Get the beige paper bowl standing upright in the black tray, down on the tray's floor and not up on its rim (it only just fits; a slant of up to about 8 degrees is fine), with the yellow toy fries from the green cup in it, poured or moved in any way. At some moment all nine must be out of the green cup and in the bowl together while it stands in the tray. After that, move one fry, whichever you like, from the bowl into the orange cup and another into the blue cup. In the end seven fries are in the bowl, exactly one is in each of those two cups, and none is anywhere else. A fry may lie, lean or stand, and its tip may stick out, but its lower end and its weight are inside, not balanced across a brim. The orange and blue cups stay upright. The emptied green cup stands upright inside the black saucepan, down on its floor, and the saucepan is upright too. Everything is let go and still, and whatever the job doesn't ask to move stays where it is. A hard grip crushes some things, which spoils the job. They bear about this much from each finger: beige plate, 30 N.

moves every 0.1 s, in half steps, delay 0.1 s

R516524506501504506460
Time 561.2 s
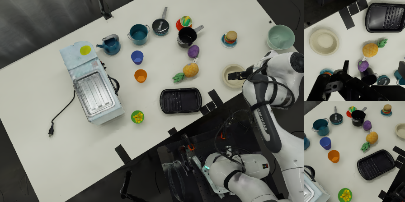C578 R593756330482597517402484490087e600685198

R531546513498508512460
R562588526499514523460
R583620538500518531460
R598644545500520537462
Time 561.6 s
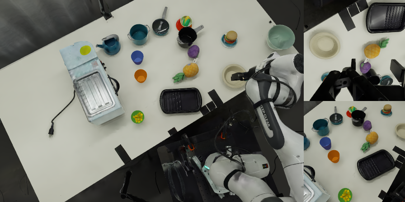C578 R600765332475595517403475496055e602684203

R602654549499522538472
R603654555499522536481
R602652559499522536491
R606652563499520533500
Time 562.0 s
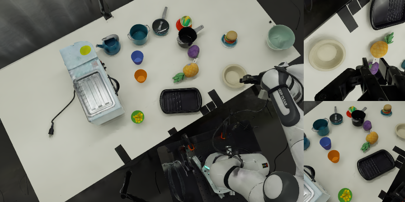C578 R614788335456587520412453508026e604682222

R615650568497520529500
R623654569495518525500
R624658570495516525500
R624668570492514525500
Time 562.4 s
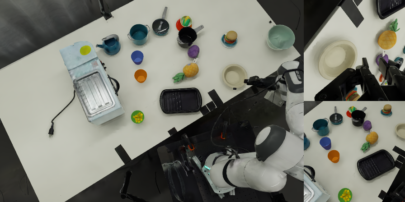C578 R626805341444578528424438518026e602684249

R623678561491514529500
R604660553493510528500
R585632548497508526500
R555580541500504516500
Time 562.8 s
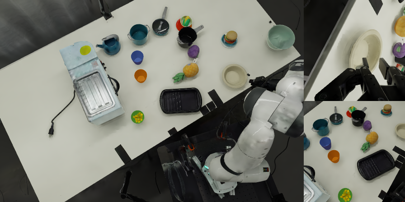C578 R644831347435570531436429529026e605703284

R530534536502500510500
R513500532505498504500
R503484528506498502500
R502480523506500502500
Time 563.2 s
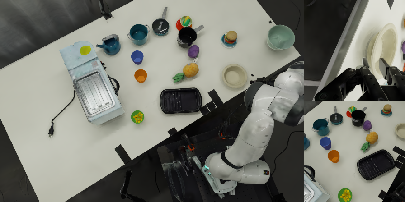C578 R648837349434569530438427530026e610713291

R500484516
R501488511
R501492506
R500494503
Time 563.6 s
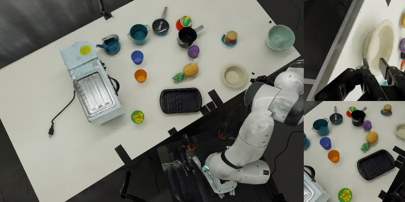C578 R648836351433568531439426528026e610713291

hold
hold
hold
hold
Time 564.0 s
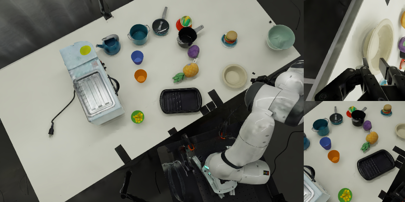C578 R648836351433567531439426528026e611713291

hold
hold
hold
hold
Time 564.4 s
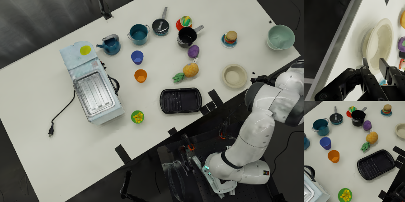C578 R648835352433567532439426528026e611713291

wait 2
R494510501
R487520503
R478534508
R473546511
R481546507
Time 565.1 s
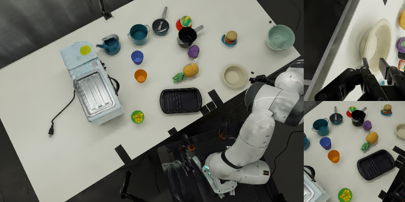C578 R645836353431566532440425528026e611713291

R484550507
R488548505
R489544507499500494500
R491542505499500494500
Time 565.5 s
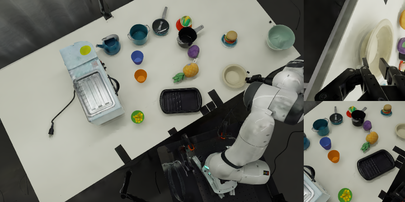C578 R641839354431565532442424528026e610714292

R493540505499500492500
R495538503499498492500
R495538503499498492500
R492536504499498492500
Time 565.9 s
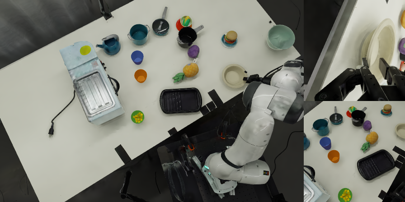C578 R638842356430564532442423529026e610715293

R492536504499498492500
R496534502499498492500
R501532498499498492500
R505528497499500492500
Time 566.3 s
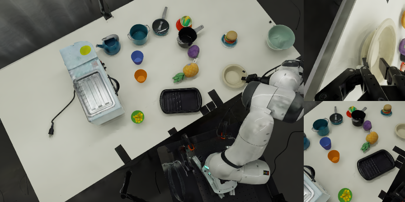C578 R637843356430564532442423528026e609716293

R507528498499500492500
R507526498499500492500
R505526497499498492500
R504522495501498493486
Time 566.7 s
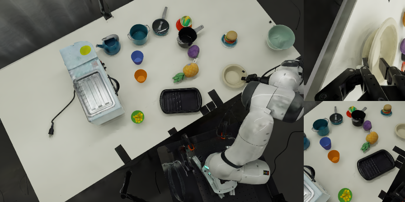C578 R637844357431565532441424529026e609716294

R501516496499498494485
R503508497501498496488
R504502498
R505500497
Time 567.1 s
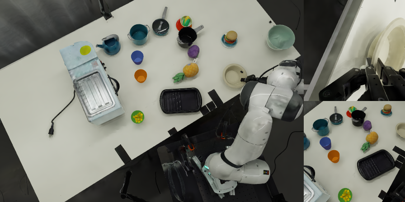C578 R637846356432567531440426528012e608717295

R505500497
R504500498
hold
hold
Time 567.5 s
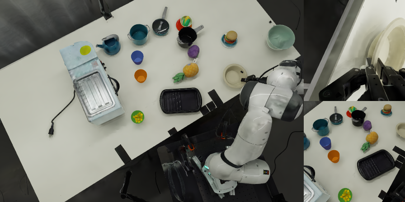C578 R638846356433567531439426528012e608717295

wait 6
R493484496
R487468494497500497500
R471438488495500493500
R456408484493500489500
R431396476493496489500
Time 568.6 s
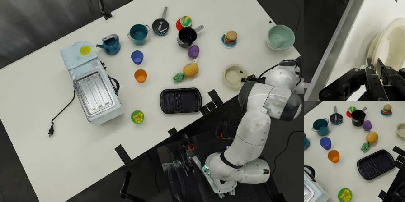C578 R636844356435570530436428528012e604713292

R412396468494494492500
R387420455495490496500
R373446443496486499500
R362468434496482499500
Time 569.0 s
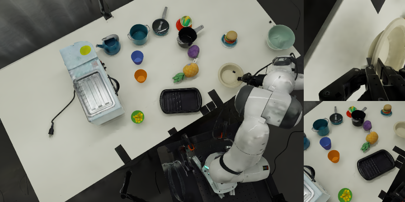C578 R625834353437573526432432526012e597703285

R359480432497480500500
R356484435497478500500
R355484436500476500500
R357482440501474498500
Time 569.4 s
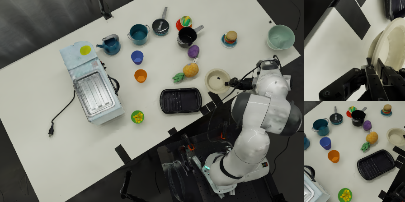C578 R602834344435574517429432521012e591695277

R358480442503474500500
R360480443503474500500
R363480443503474500500
R364480444504474498500
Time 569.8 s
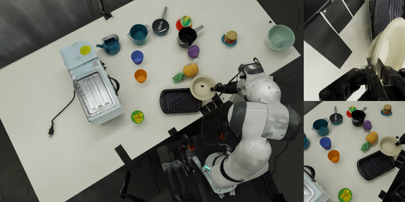C578 R581836335433574508427433512012e586691271

R363480445506474499500
R362480450506476499500
R362482453504478501500
R383482462504482501500
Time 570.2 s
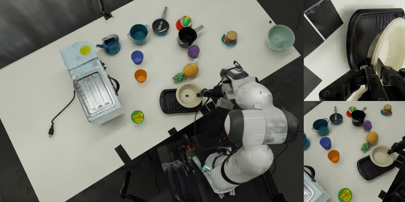C578 R560836327433575499425433502012e582689266

R407482471504486501500
R445480485504492501500
R473478498
R491478505
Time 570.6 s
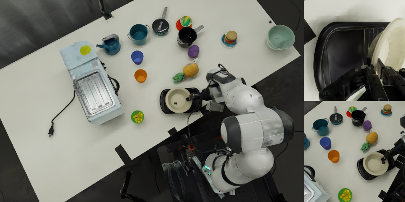C578 R549837322434575494425434496012e579688264

R495476509
R494476508
R494476508
R495478506
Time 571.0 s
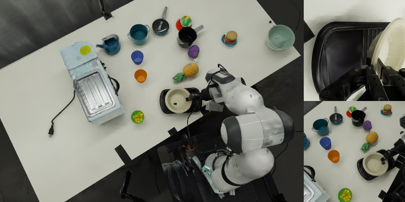C578 R549836323434575494425434495012e580688263

R496484505
R497492500
hold
hold
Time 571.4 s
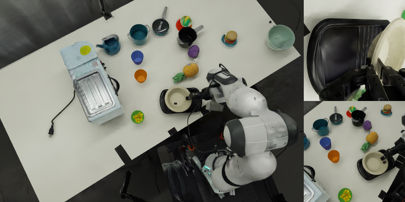C578 R548833323433574496426433495012e581686261

R500504500
R500504500
R502504501
R502504501
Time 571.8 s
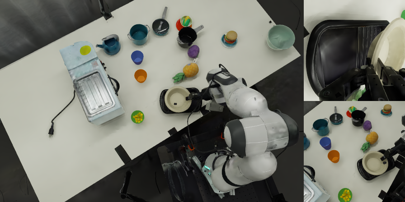C578 R548833323433574496426433496012e581686261

R502504501
R502504501
R502504501
R502504501
R502504501
R502504501
R502504501
R500504503
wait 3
